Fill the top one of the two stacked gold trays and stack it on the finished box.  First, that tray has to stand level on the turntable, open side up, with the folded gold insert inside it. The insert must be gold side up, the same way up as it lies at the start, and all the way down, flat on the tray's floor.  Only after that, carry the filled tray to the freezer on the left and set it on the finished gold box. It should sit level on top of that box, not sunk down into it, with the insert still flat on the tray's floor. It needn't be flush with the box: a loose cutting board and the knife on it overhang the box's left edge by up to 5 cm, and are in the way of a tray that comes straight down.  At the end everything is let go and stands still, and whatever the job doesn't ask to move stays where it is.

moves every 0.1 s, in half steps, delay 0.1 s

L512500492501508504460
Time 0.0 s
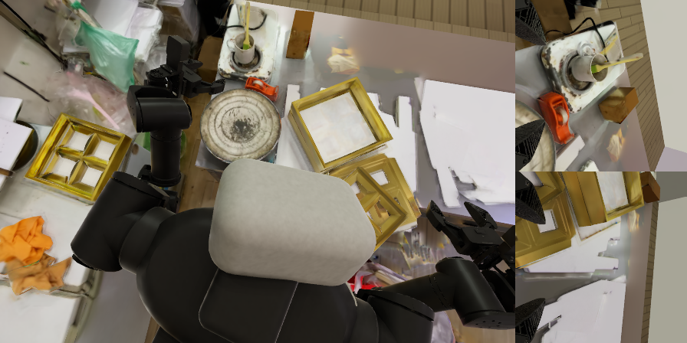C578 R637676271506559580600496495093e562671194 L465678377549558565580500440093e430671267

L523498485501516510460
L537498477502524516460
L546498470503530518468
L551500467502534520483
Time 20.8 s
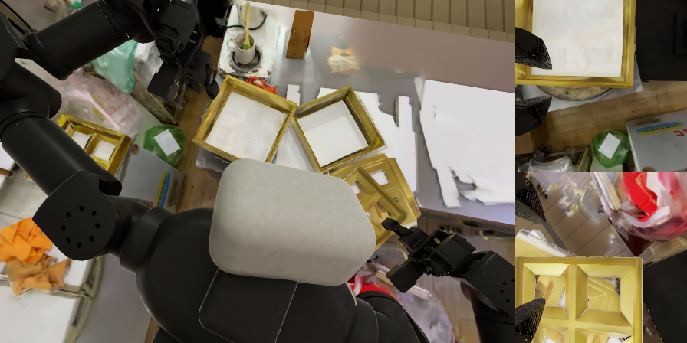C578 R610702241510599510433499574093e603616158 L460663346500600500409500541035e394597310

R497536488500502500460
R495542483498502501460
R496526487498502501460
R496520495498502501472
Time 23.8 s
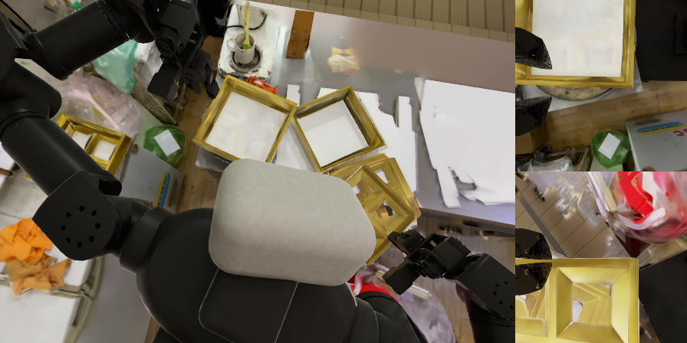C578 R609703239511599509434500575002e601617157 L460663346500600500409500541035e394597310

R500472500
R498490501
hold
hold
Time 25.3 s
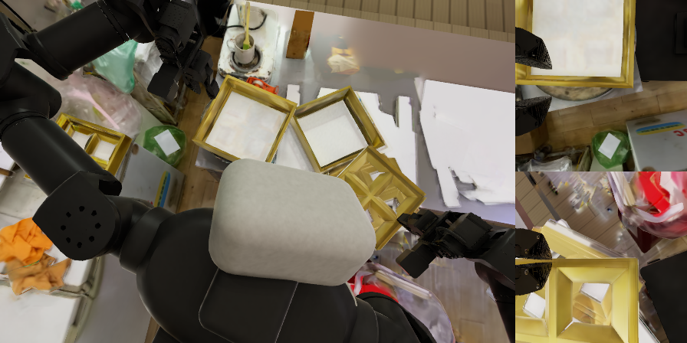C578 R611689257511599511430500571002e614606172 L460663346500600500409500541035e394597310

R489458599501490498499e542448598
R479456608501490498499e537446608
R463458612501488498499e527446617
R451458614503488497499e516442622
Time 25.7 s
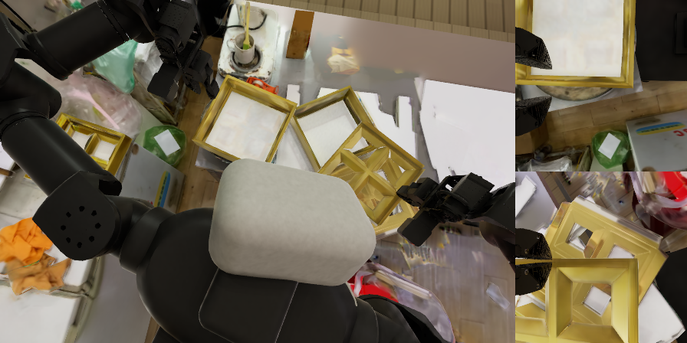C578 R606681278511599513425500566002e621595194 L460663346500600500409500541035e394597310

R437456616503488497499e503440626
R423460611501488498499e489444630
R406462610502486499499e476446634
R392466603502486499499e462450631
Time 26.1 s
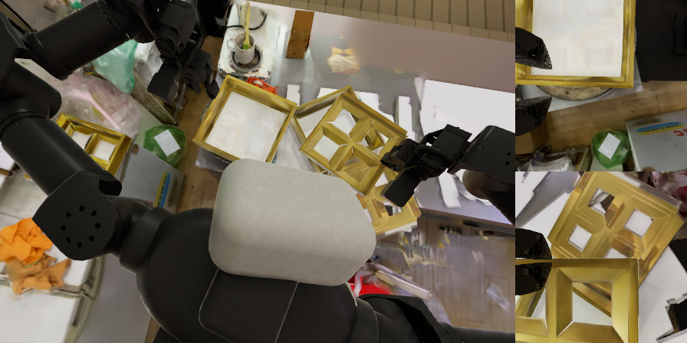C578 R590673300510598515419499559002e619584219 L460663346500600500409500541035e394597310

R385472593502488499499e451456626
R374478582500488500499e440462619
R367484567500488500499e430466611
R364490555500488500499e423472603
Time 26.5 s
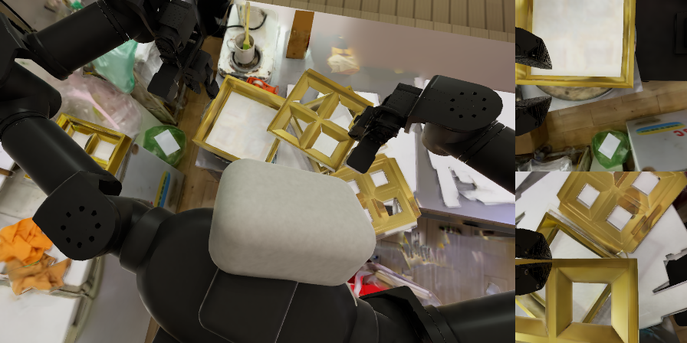C578 R564668317508598516415499552002e608576243 L460663346500600500409500541035e394597310

R366494542498488501499e420478591
R370498533498490501499e419482579
R375504521498492501499e420486569
R384506510498492501499e425490557
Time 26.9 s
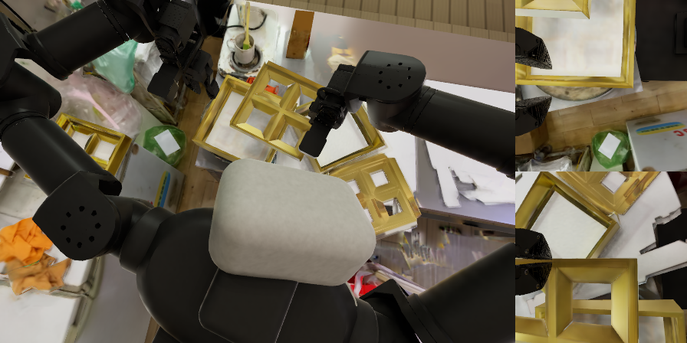C578 R538668323507599514411499546002e593572260 L460663346500600500409500541035e394597310

R399506504498492501499e432494546
R415506499498494501499e441496535
R433506498e451498526
R451506497500496500499e464498519
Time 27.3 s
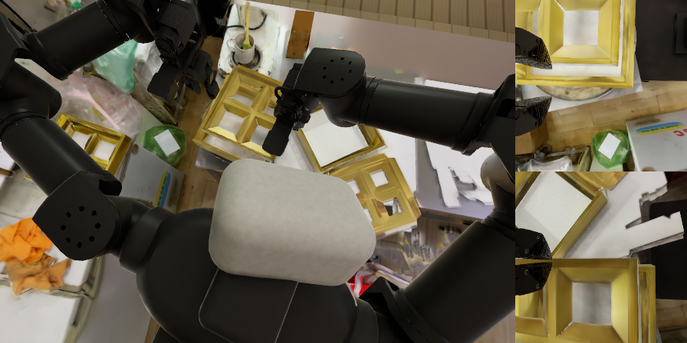C578 R520670322506599513409500542002e581571268 L460663346500600500409500541035e394597310

R471504500e478500510
R488500503e491500505
R497498505
hold
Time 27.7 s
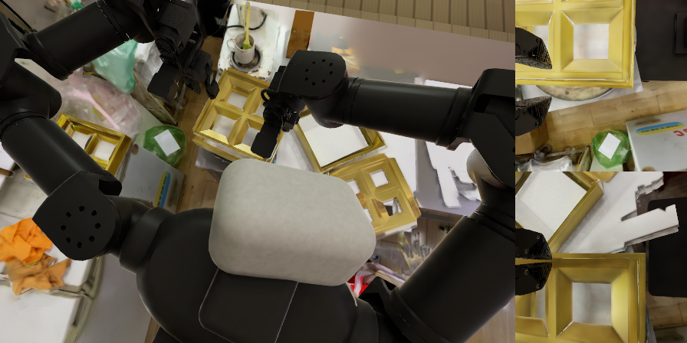C578 R516670322506599513409500541002e578570270 L460663346500600500409500541035e394597310

hold
hold
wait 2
R499516496498502494499
R498530492495504489499
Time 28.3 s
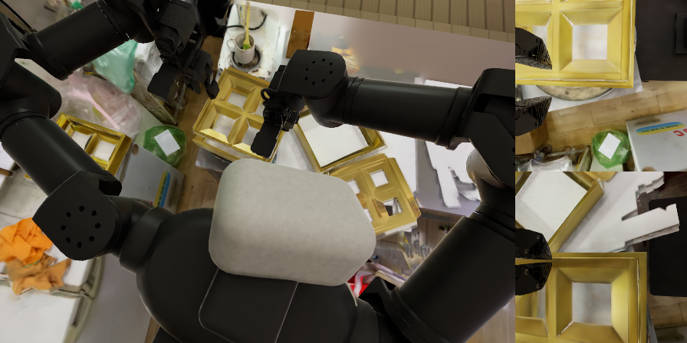C578 R516671323507599513409501542002e576572271 L460663346500600500409500541035e394597310

R499536490492502488499
R503532497494500487499e487548520
R502528501495500489499e495554520
R493526498495500495499
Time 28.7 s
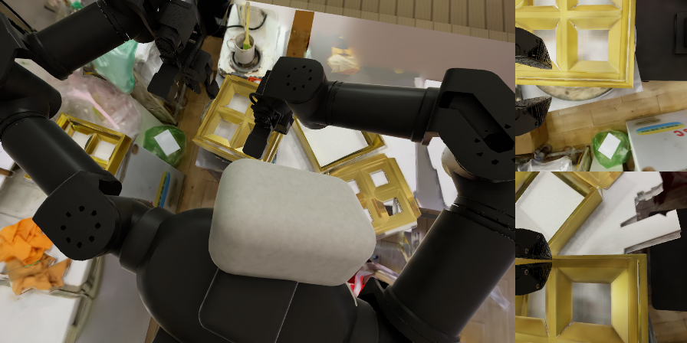C578 R516676321516598509410510542002e572576274 L460663346500600500409500541035e394597310

R496518501498500494499
R500510500
R502510501e510538506
R504510501499500496499e512548505
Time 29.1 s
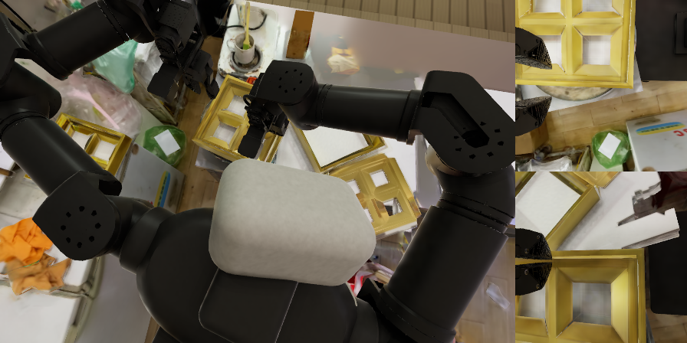C578 R516679322520598508410514542002e571581276 L460663346500600500409500541035e394597310

R498514499496502499499
R498510501497500497499
R498510501
R500510500e503534503
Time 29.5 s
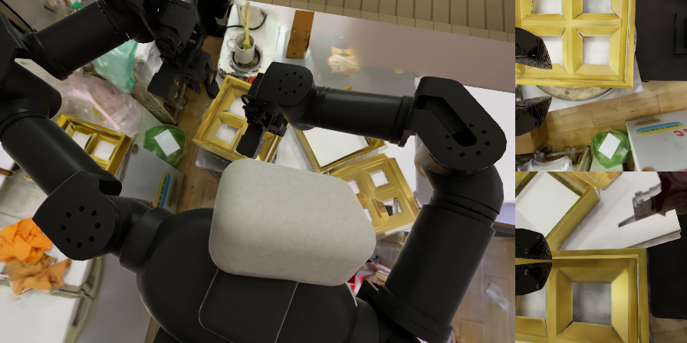C578 R515681322521598506411516542002e571587277 L460663346500600500409500541035e394597310

R504506501e507532502
R501504498
hold
hold
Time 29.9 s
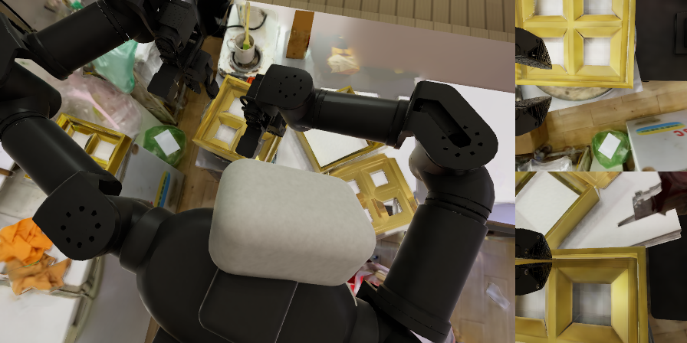C578 R515682322521598506411517542002e572590277 L460663346500600500409500541035e394597310

hold
hold
R502500499499500498514
R502500499499500498509
R500500500500500500507
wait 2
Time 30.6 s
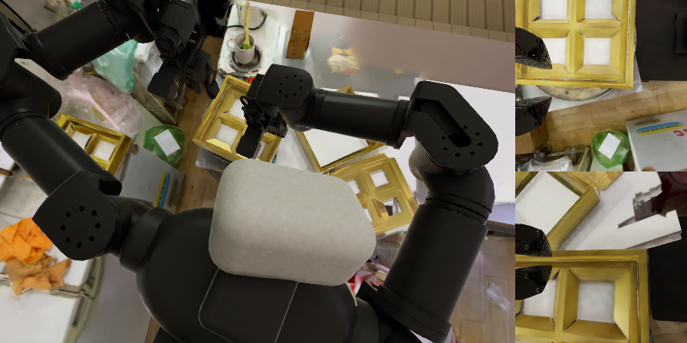C578 R516682322522597506411517542010e572590277 L460663346500600500409500541035e394597310

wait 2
R500490500
R500480500
R500472500500500500526
R502470499501500502526
R509462495505498511520e543496484
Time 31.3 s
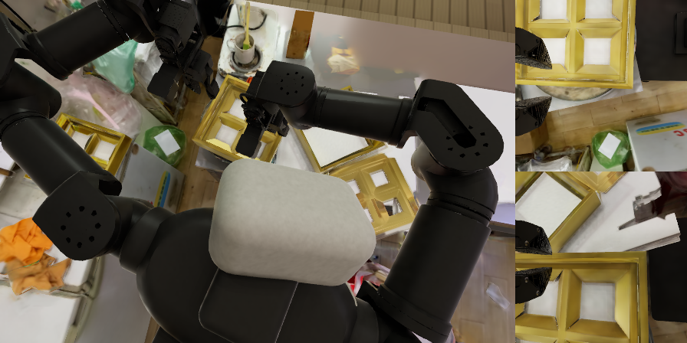C578 R516678321521598506411517542029e575589276 L460663346500600500409500541035e394597310

R517454493509498518508e570496470
R520454490508498523500
R518454489508498523500
R513470494506500513500
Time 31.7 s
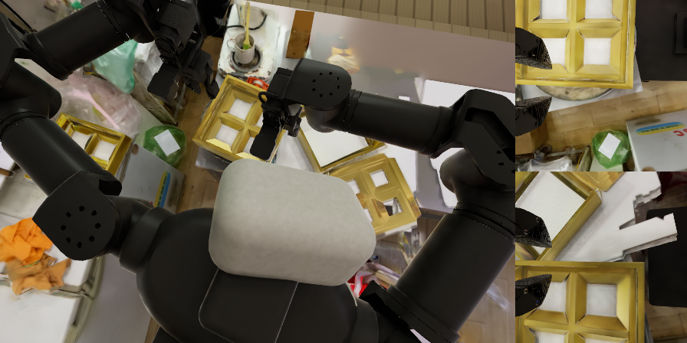C578 R520670320507599512409502542036e585587271 L460663346500600500409500541035e394597310

R503486497
R495496497
R498496501
hold
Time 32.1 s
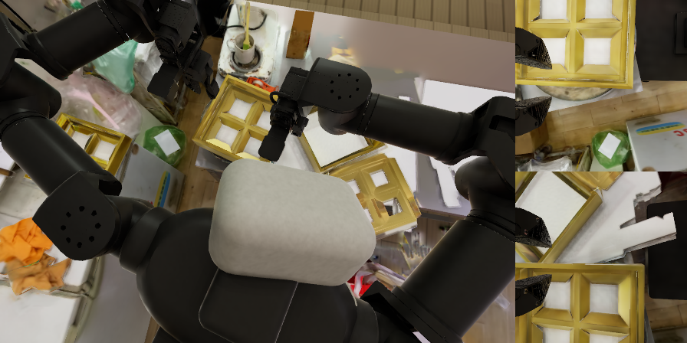C578 R520668320506599513409500541036e589587268 L460663346500600500409500541035e394597310

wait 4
L501526502
L504554505
L502564501
L502556499
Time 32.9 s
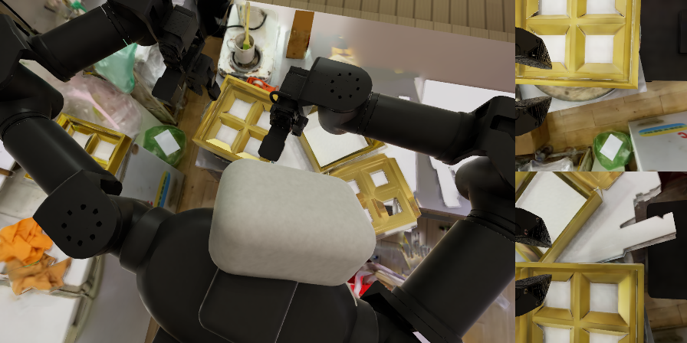C578 R520668319505599513409500541036e589587268 L461671347500600501409500541035e394599310

L502546499498502501500
L502538499
L501530498
L499526498
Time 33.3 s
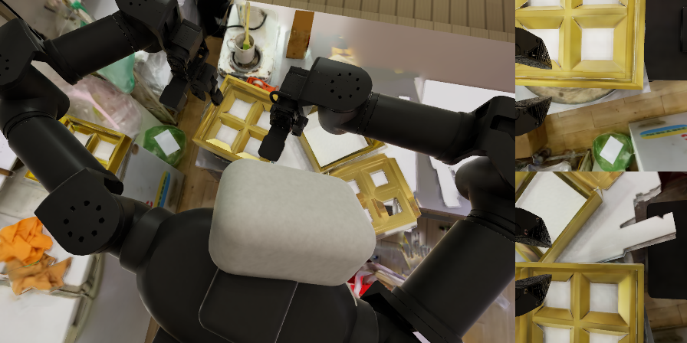C578 R520668319505599513409500541036e589587268 L461678348500600501409500541035e395601311

L501522498
L501518498
L501516498
L499516498
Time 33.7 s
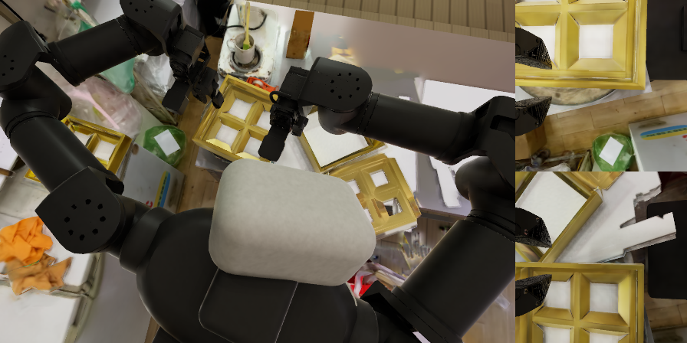C578 R520668319505599513409500541036e589587268 L461681348500600501409500541035e395602311

L501516498
L501514498
L501508498
L501504498
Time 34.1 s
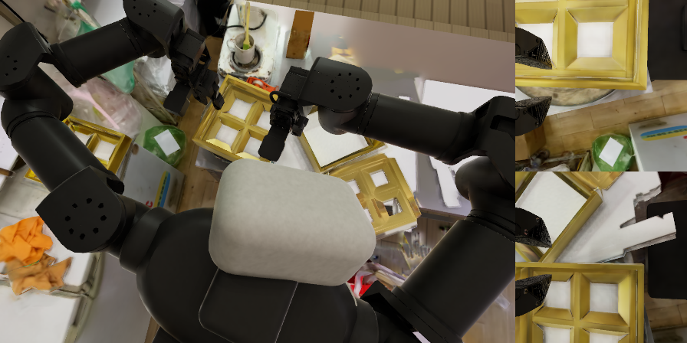C578 R520668319505599513409500541036e589587268 L461684348500600501409500541035e396602311

hold
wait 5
L500500500500500500464
L500500500500500500464
L500500500500500500473
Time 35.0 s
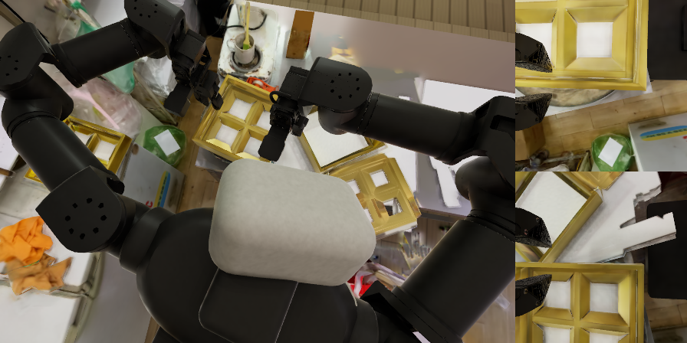C578 R520668319505599513409500541036e589587268 L461684347500600501409500541008e396602311

L500500500500500500492
L500500500500500500493
L500500500500500500493
hold
L500484500
L500468500
L501458504
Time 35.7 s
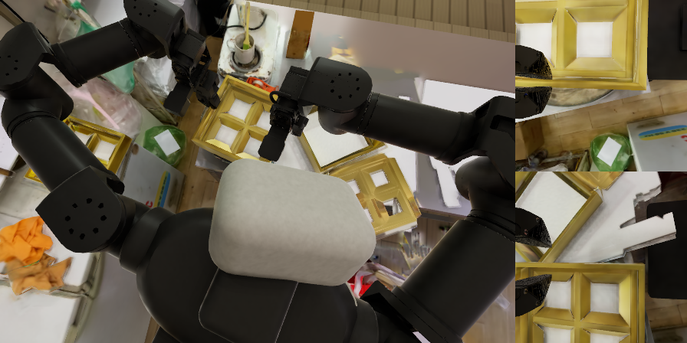C578 R520668319505599513409500541036e589587268 L461682347500600500409500541008e396602311

L501456504
L501472504
L501488504
hold
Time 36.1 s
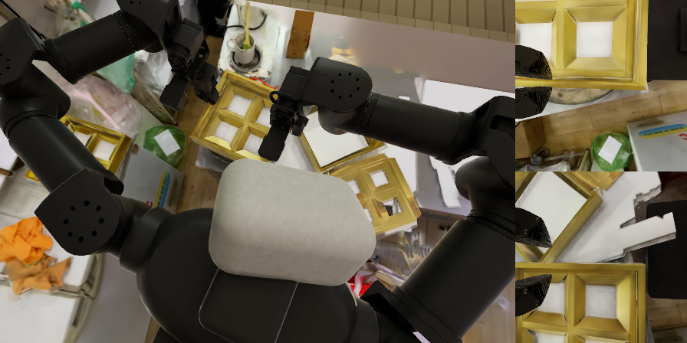C578 R520668319505599513409500541036e589587268 L461677347500600500409500541008e395600311

hold
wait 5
L471500492500490500493
L441500483500480500493
L453502488500484500493
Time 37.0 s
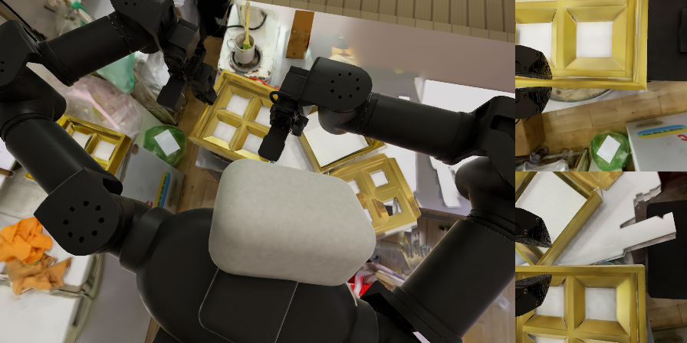C578 R520668319505599513409500541036e589587268 L457676346500600500407500537008e392600308

L456502485498486501493
L445504480498480501493
L426504480500474500493
L454504486500484500493
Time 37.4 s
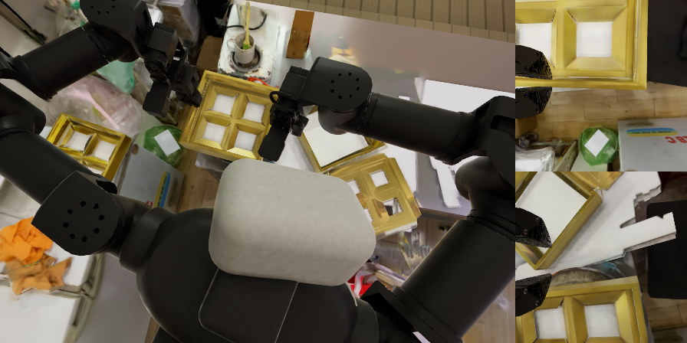C578 R520668319505599513409500541036e589587268 L445676343500600501403500522008e383600299

L456504485500484500493
L443504481498480501493
L425504478499474502493
L454504486498484501493
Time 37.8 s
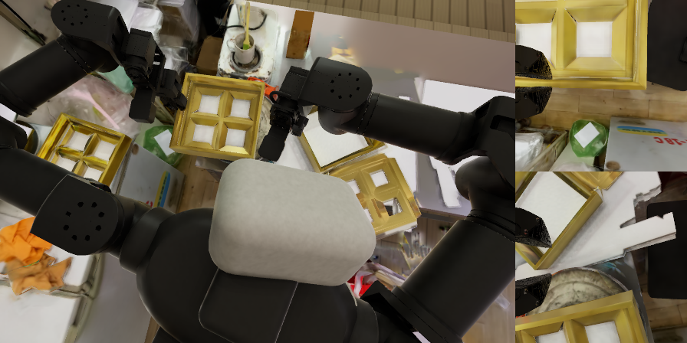C578 R520668319505599513409500541036e589587268 L436676341500600501401500511008e377600290

L456504485500486500493
L443504481500480500493
L425504478498474501493
L456504485498484501493
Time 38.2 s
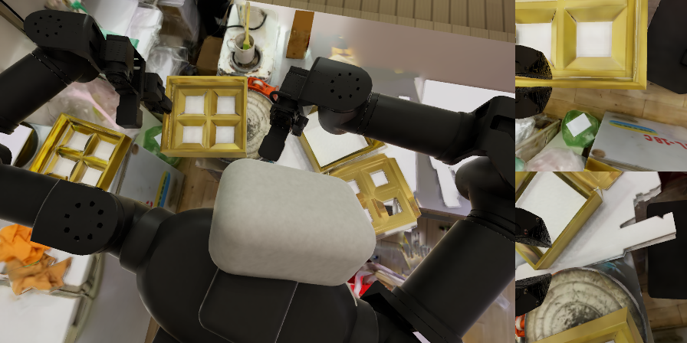C578 R520668319505599513409500541036e589587268 L423676337500600501400500496008e372599279

L456504485500484500493
L441502482500478500493
L425504478498474501493e486480442
L454504486498484501493e493482467
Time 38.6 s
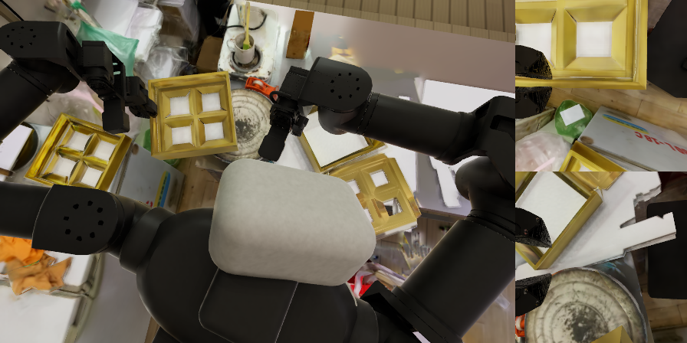C578 R520668319505599513409500541036e589587268 L412676333501600500402501482008e369598270

L452502486501484502493
L441502482500478500493
L426504475500474500493
L456504483500484500493
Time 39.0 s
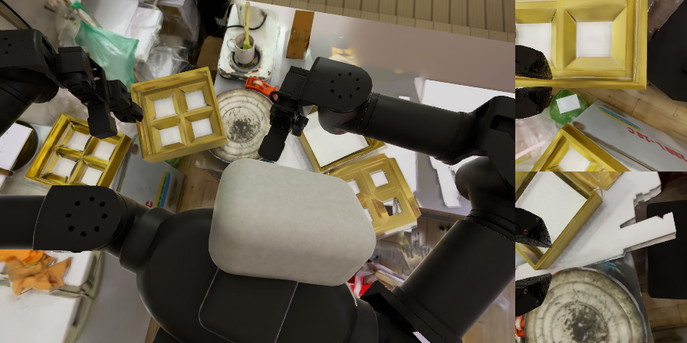C578 R520668319505599513409500541036e589587268 L401676330500600501405501469008e368596261

L455504482499484502493
L445506474498478501493
L431506468498474501493
L430508466500472500493
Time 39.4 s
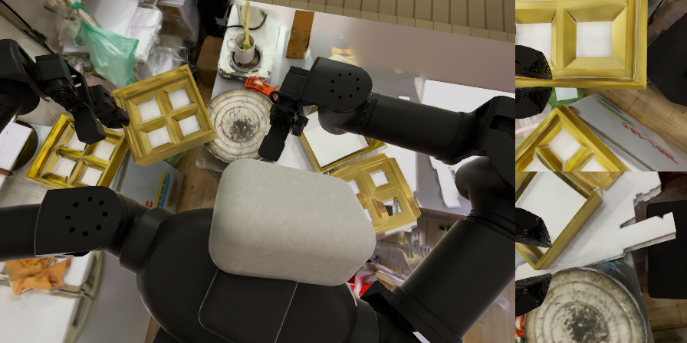C578 R520668319505599513409500541036e589587268 L391677326500600500410500457008e367595253

L432508465500470500493e503480451
L441506469498474501493e504478462
L441506467499474502493
L438508466500472500493
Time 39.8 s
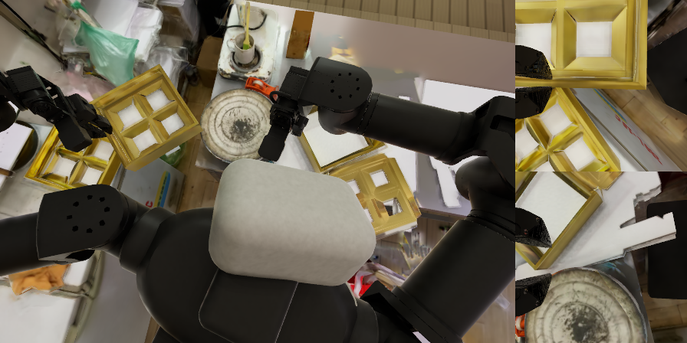C578 R520668319505599513409500541036e589587268 L380678320500600500418500442008e368593245

L444508464498474501493
L446508463498474501493
L443510460500472500493
L445510461500474500493
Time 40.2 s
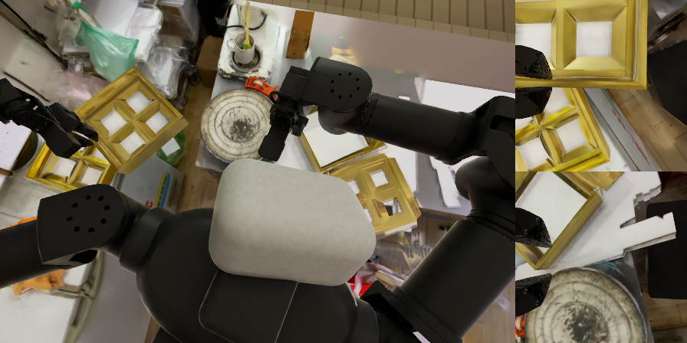C578 R520668319505599513409500541036e589587268 L368679312500600500432500427008e369591236

L447510461500476500493e508484471
L445510460500472500493e509482473
L444508458496474501493
L446510457498474501493
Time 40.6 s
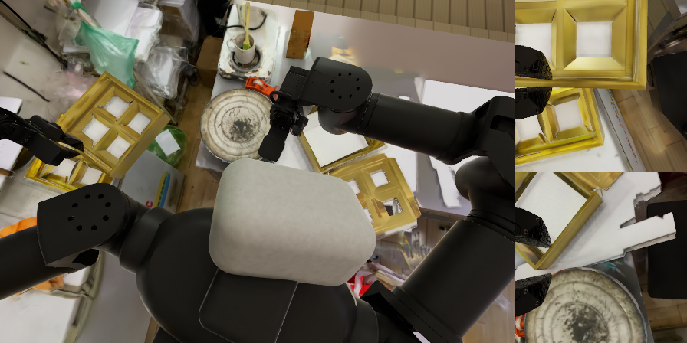C578 R520668319505599513409500541036e589587268 L358681305500600500446500416008e371590230

L442510456500472500493
L446510457498474501493
L451516460500480500493
L451524458500482500493
